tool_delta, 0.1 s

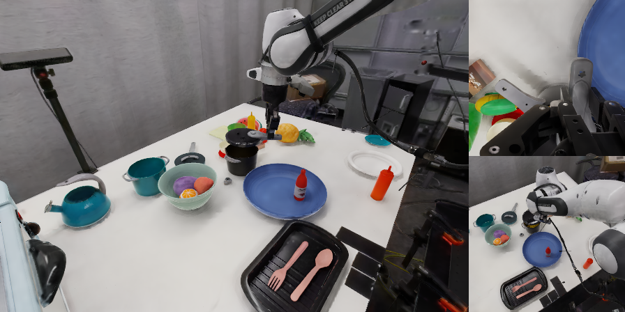R 112 348 687, -2 100 1, 1 1 -100, 25. Camera 496, -1 53 85, 100 2 0

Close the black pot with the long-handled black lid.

R490493532499502501476
